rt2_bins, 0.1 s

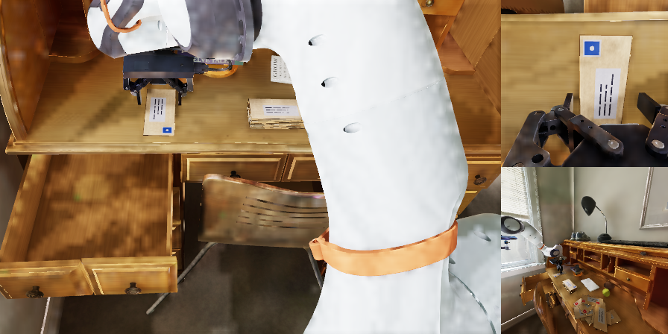R 684 119 29, 0 -1 -100, 22 97 -1, 88. Camera -70 233 713, 58 -29 -76, -32 -94 11

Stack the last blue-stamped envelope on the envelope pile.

0 128 128 123 128 128 128 0
